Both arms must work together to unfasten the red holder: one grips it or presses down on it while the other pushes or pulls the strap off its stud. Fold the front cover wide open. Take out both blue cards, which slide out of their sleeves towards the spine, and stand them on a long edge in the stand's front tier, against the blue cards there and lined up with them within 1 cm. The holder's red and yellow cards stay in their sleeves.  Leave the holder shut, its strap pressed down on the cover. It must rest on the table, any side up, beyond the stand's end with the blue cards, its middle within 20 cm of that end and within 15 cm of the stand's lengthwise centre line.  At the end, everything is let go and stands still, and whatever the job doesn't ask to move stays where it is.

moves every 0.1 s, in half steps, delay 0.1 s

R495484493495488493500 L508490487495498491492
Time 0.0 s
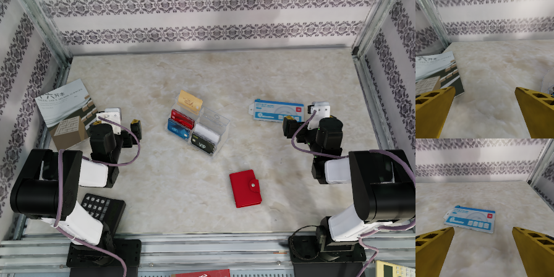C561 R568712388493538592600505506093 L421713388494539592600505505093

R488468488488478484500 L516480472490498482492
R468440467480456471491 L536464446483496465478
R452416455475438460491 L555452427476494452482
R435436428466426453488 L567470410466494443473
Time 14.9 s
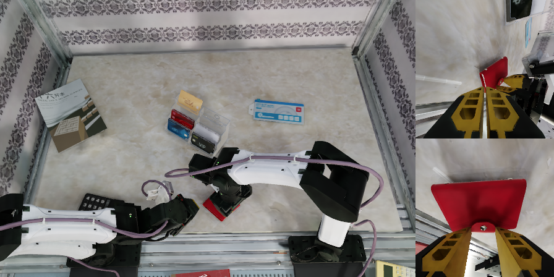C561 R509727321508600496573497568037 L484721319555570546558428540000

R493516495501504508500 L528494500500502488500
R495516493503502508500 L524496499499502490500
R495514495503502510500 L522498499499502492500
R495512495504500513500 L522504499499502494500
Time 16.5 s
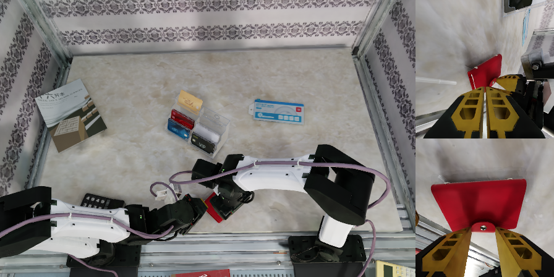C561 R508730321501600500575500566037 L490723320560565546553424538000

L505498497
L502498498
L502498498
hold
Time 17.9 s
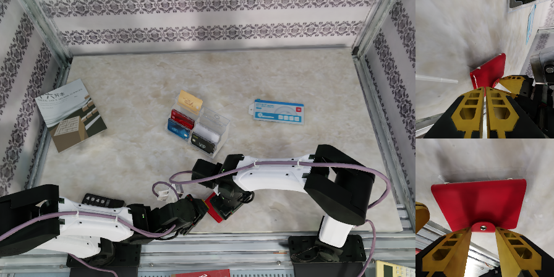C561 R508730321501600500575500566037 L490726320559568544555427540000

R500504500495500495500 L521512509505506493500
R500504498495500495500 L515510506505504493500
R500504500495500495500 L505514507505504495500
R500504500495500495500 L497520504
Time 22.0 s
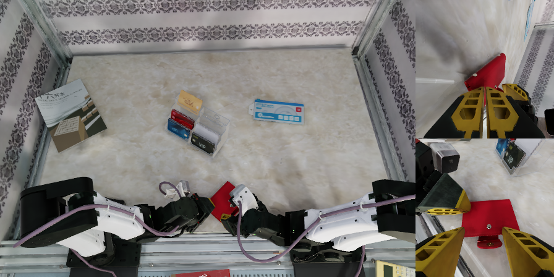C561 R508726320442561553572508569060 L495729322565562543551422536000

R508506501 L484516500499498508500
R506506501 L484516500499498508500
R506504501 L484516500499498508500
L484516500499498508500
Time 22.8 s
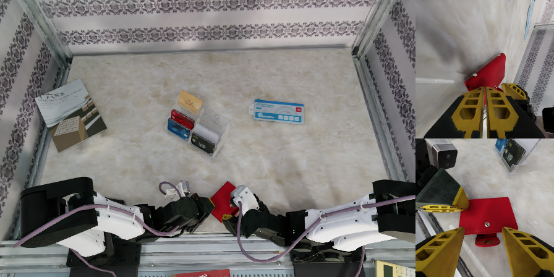C561 R509727320443563553572507569060 L495729322565562543551422536000

R500486502 L484498500499498508500
R500474502 L478482497499498508500
R498466502 L475468494499498508500
R497460506482518510500 L473456490495498509514
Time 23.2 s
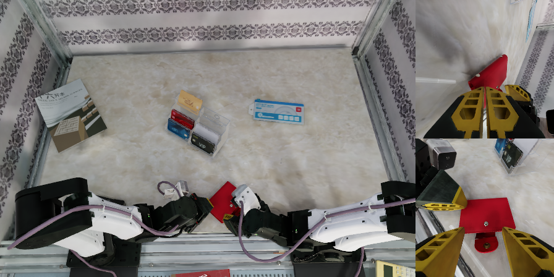C561 R510726320443562553572507569060 L494729322564564543553423536000

R495456509467536520500 L477444489492498511506
R500458514451554530509 L482436487490498511517
R506464513443562534509 L486430486486498510512
R512472514436566536512 L478440483484496510527
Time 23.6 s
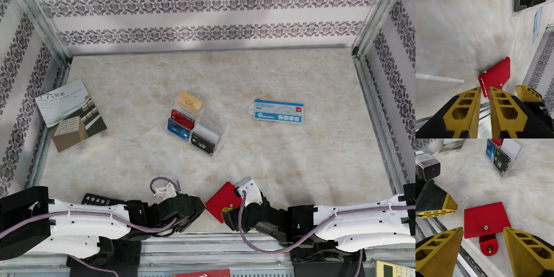C561 R510720321445563555579517559064 L487725320555572541561431539010

R512474514434566537507 L471446478482496512518
R514482516432568539511 L469450475482496512526
R514486516432566541508 L469448474482498512518
R512500514433566543512 L469446474482498510527
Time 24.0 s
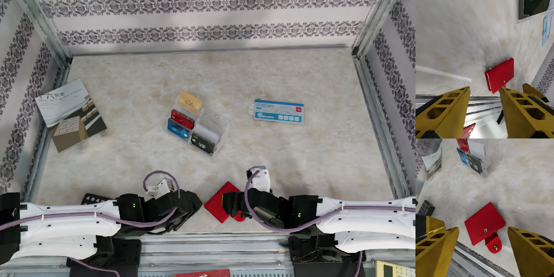C561 R513716326453569555588542522078 L481720318546581536568442545045

R507506511433564545508 L469448474482496510518
R497514504435562545507 L469450474483496508525
R490518501437562546500 L469452474483496508516
R485518494446548537500 L477454479488496502514
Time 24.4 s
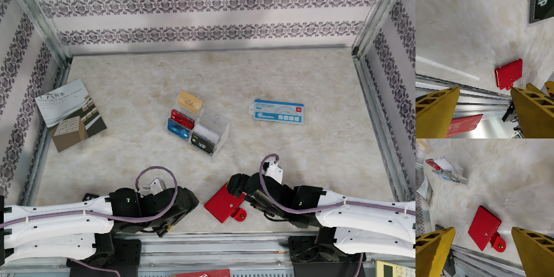C561 R518718330458577549577558473091 L473716314534590529575456550083

R481512493457538532500 L488458484490496499506
R479500493472524524500 L501462490495498491500
R478496495481514518500 L511464493498498488500
R478494497488508514500 L519464497498498484500
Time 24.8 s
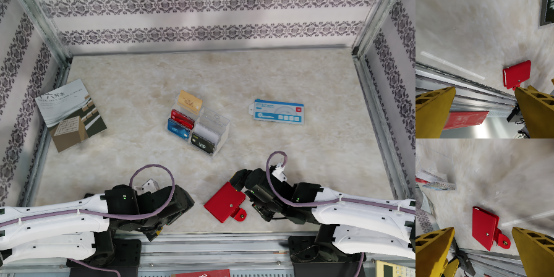C561 R518721329459580543563559450092 L469715312527593524577464553092

R480494497490504511500 L524462499501498482500
R480492499492502511500 L526460502501498480500
R480492499493500509500 L528460502503498480500
R482490501495500509500 L526466502502498482500
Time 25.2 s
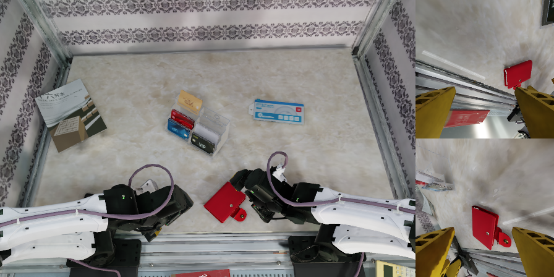C561 R518721329458581541561559447092 L469714312528593524576463553092

R483488504499500508500 L516480500501498490500
R485488504501500506500 L508492499
R492492503 L504496499
R496496501
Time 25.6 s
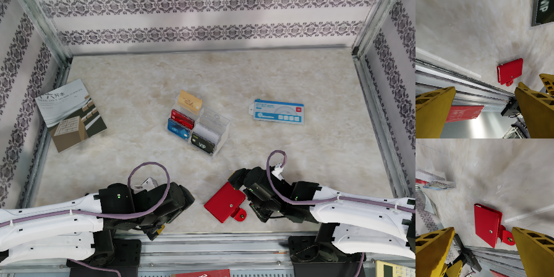C561 R516720329456580540559560446092 L470711312532591525573459554092

hold
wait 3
R494516503
R487528508500502500500
R482532512
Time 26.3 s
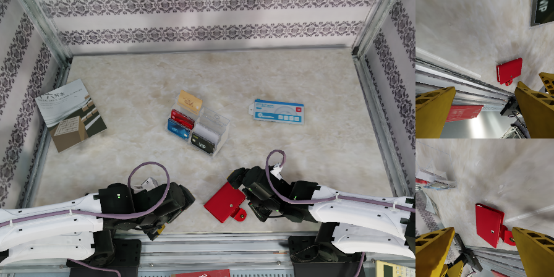C561 R515721329456580540559560446092 L471711312532591525573459554092

R484528512
R484516516
R483512518
R481508520
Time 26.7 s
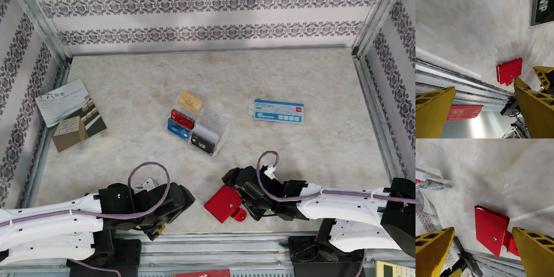C561 R512725331456580540559560445092 L471711312532591525573459554092

R476500525
R479486521
R484480514
R488470511
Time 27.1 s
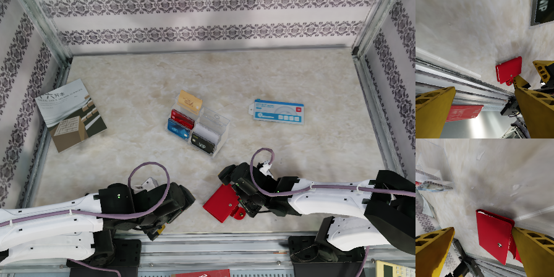C561 R509725334456580540558560444092 L471711312532591525573459554092

R490466511
R490462515
R488462516
R486468516499496494500
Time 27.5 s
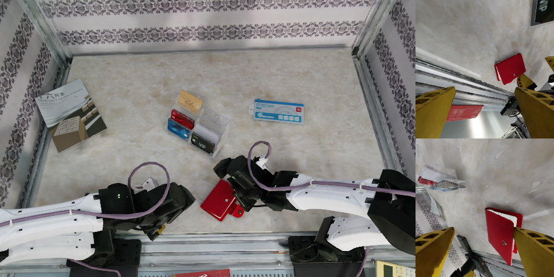C561 R505719337454578542555562445092 L471711312532591525573459554092

R481474518497496492500
R479486517496496487500
R478490515496496487500
R476496515496496487500
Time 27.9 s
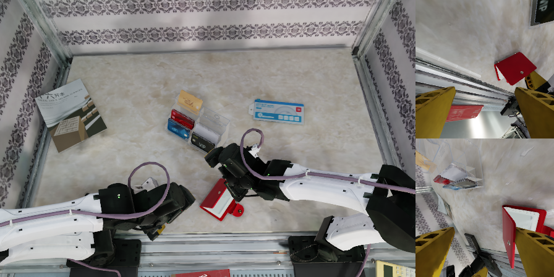C561 R499712341452577543554564445092 L471711312532591525573459554092

R476500515496496487500
R474510515496496487500
R471516516498496488500
R474526515497496490495
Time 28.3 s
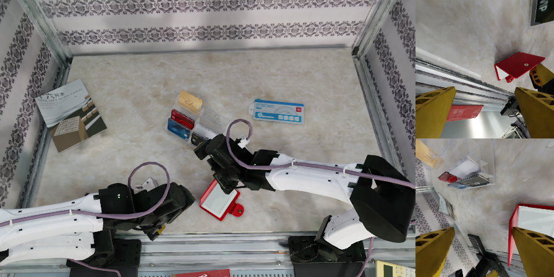C561 R491709346453577542554563445092 L471711312532591525573459554092

R476532515497496490495
R482538516499496492490
R482540516501496494490
R484542516503496496490
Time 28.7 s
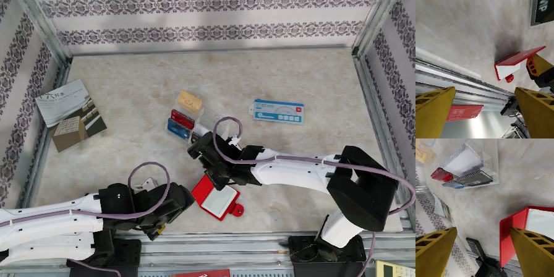C561 R487714349456580541557560444082 L471711312532591525573459554092

R483544518502496498490
R486530514504496501490
R490528513504496501490
R493528509504496499490
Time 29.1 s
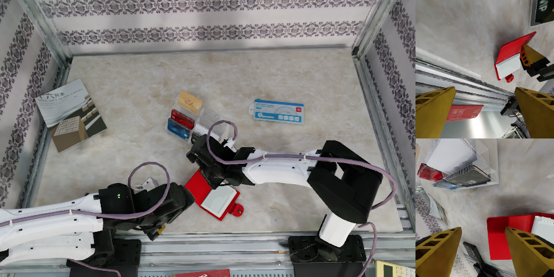C561 R485719350456580540557560443067 L471711312532591525573459554092

R497536508502496498492
R501536504
R506532503
R508532499501496494500
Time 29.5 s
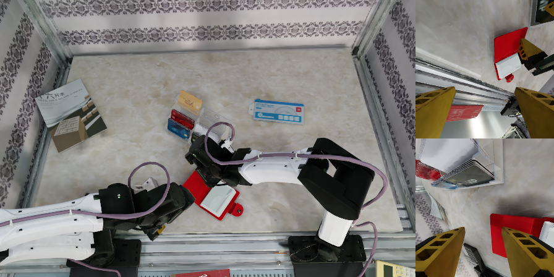C561 R482722352455579541556561444058 L471711312532591525573459554092

R512538498501496494500
R515542494499496492500
R517544494499496492500
R517538494499496492500
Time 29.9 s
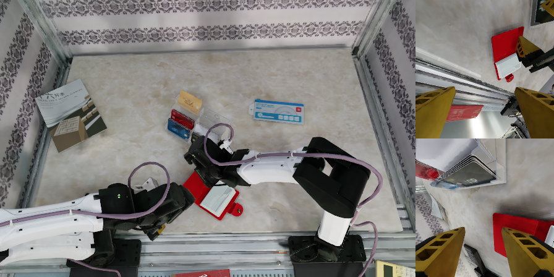C561 R481724353454578542555562445058 L471711312532591525573459554092

R517534492499496492500
R519530493499496492500
R519528493499496492500
R519528493497496492500
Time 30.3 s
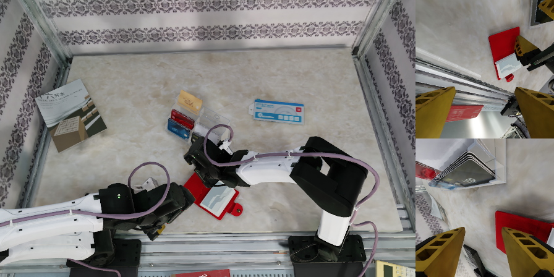C561 R481724353454578542555563445058 L471711312532591525573459554092

R519528491497496492500
R517526492497496492500
R511516493499498494500
R504506499
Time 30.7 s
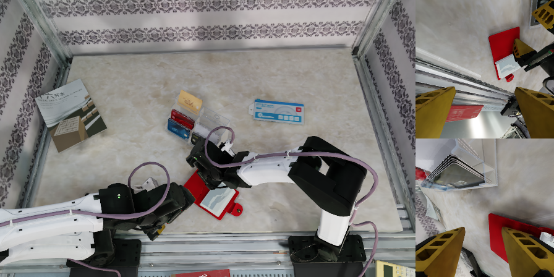C561 R483727352455580541557561445058 L471711312532591525573459554092

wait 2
R505486495
R507472491
R524456471511484491500
R541440453521468483500
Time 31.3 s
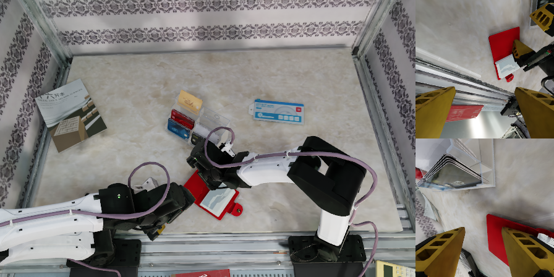C561 R484728351456580540559560446058 L471711312532591525573459554092

R555436437534448472500
R555442427545434464500
R561464424550426457500
R569478425553424451500
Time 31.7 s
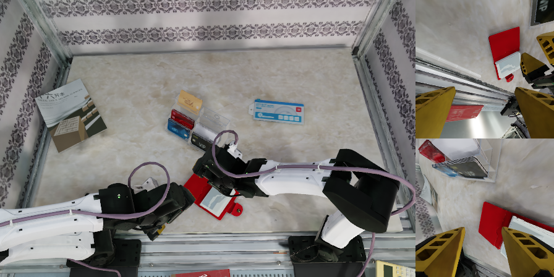C561 R491720342453578541575559472058 L471711312532591525573459554092

R570484429557424451500
R570484431559422452500
R568490433559422454500
R568496435559424454500
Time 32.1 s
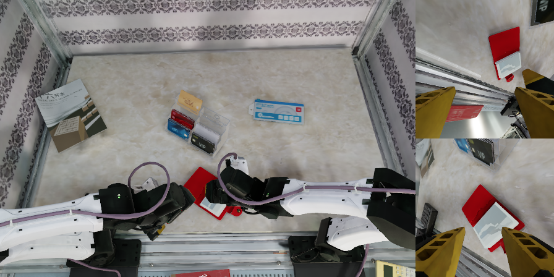C561 R501719329452578541588544519058 L471711312532591525573459554092

R565510440559426454500
R564520444557428453500
R549524466548444462500
R534520487538460471500
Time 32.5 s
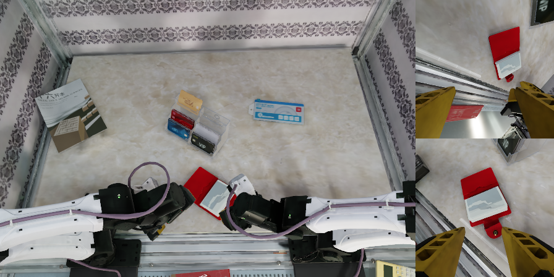C561 R509721318451577541577517561058 L471711312532591525573459554092

R518508502527478484500
R505494507519488495500
R497486506514496500500
R493482505510498503500
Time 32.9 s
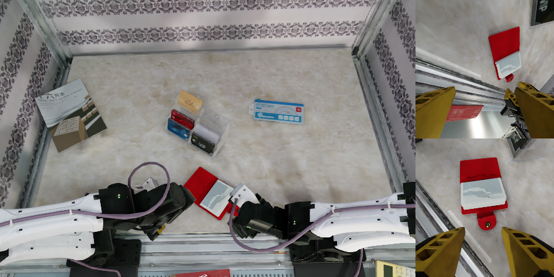C561 R514725317454578542569501572058 L471711312532591525573459554092

R493482505507500505500
R493484505507502507500
R493484505505502507500
R494486503505502507500
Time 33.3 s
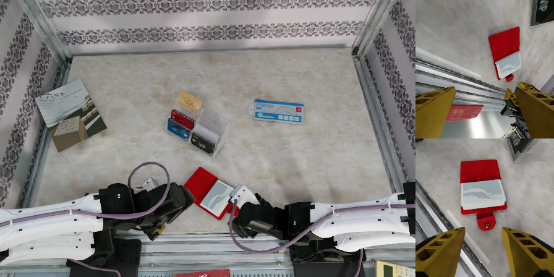C561 R513725317454577544568499573058 L471711312532591525573459554092

R495492503
R498496502
hold
hold
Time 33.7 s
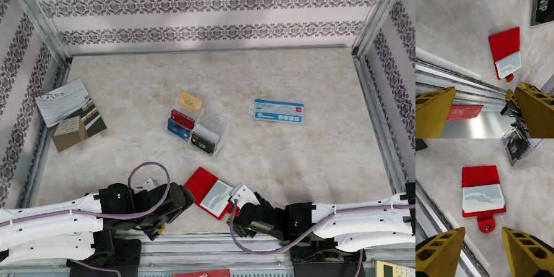C561 R513723317452575546568499573058 L471711312532591525573459554092

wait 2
R497514506502494502500 L510504518492496503500
R490524515505486507500 L519506535485492506500
R485534520507478509500 L541508566473486508500
R475534521509472511500 L557514583462484511500
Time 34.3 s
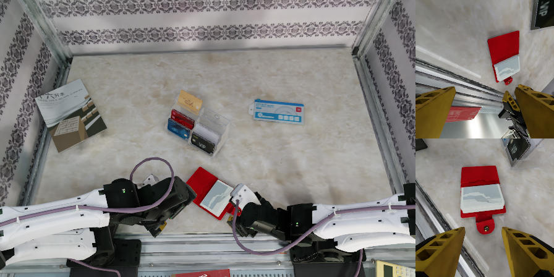C561 R513726319450573547567499574058 L472711316528593523572464559092

R468522510506474513500 L572520589454484508500
R461510503504478513500 L577524581453486508500
R462500501502484512500 L577544557451484507500
R467504502501488510500 L568566534446482513500
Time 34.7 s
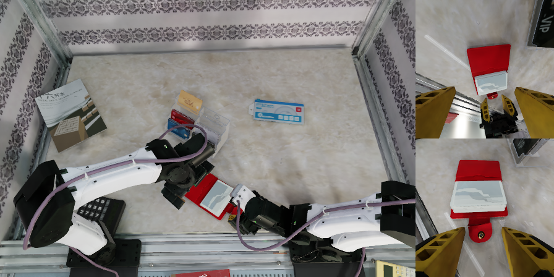C561 R512731321446571545562498579058 L484715334518598509565481574092

R478506501499492506500 L534554501456488510500
R484508498497494504500 L506530485469490506500
R488504496497494504500 L487504474480494501500
R492504497496494501500 L487498480484494500500
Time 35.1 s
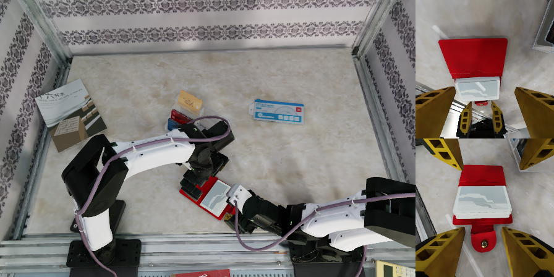C561 R509732322443569545560498580058 L492723338513599495562496578092

R495506495496494499500 L488498484486494500500
R497508495496494499500 L488498484488496500500
R497508495496494499500 L489498488490496501500
R499508496 L493498491492498501500
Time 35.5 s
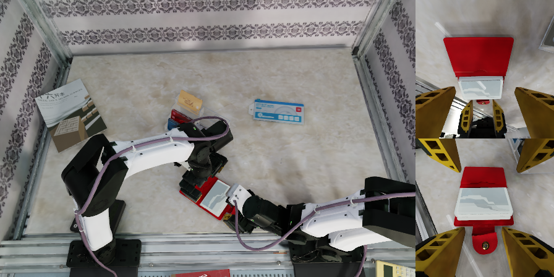C561 R509731322442568544560499580058 L491723337513599492561499579092

R499506496 L495498493
R500504498
hold
hold
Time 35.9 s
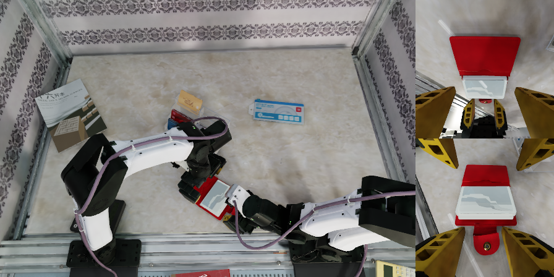C561 R508732321441569542558500581058 L491723336513598488560502580092

hold
hold
R500500500500502498492
R500500500500502498492
R500500500500502498484
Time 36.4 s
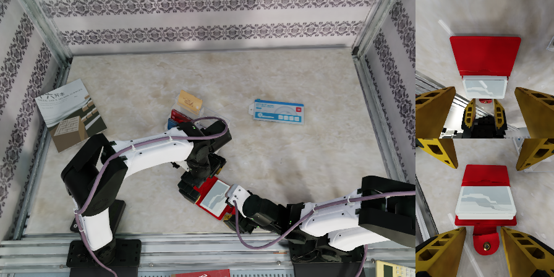C561 R508732321441569542558500582053 L491723336513598488560502580092

R502500502500502498484
R502500502500502500484
R502500502500502500487
R502500500500502500492
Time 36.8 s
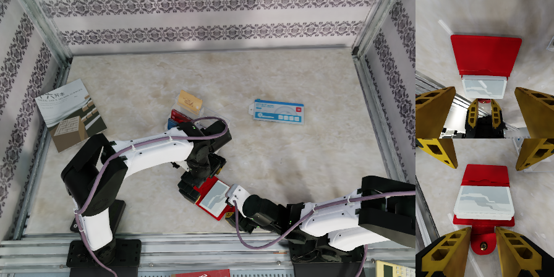C561 R509732322441569542558500581038 L491723336513598488560502580092

R500500500500502500492
R502500502500502500492
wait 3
L497512504499500496491
L495520505497502494491
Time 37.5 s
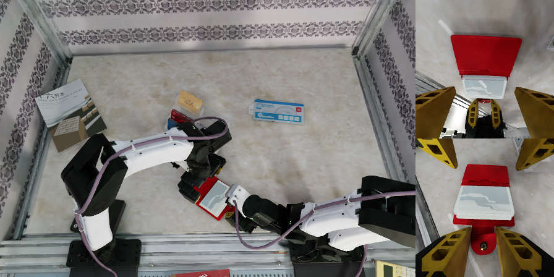C561 R509732322441569542558500581037 L491723336513598488560502580091

L494528503495502491495
L496530499495504491500
L499532492495506493500
L505530493497506494500
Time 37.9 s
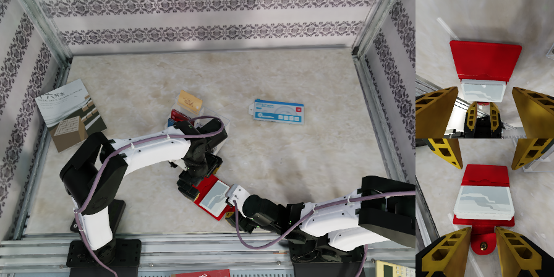C561 R509732322441569542558500581037 L489724337515598488559502581084

L505532493497506495500
L503534490496504497500
L503536490496504497507
L502538488496504499507
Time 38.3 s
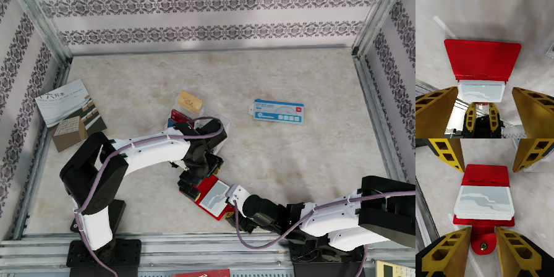C561 R509732322441569542558501581037 L490725337517598488559500581084

L500536488496504499500
L500534488496504501500
L498532488494504501500
L498530488494504501500
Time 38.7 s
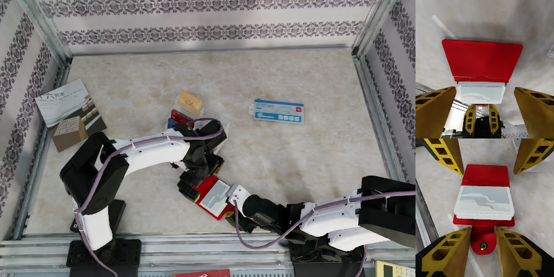C561 R509732322441569542559500581037 L490726338518598489559498581090

L498530488494504501500
L498530486494504501500
L498526488496504501500
L499516492
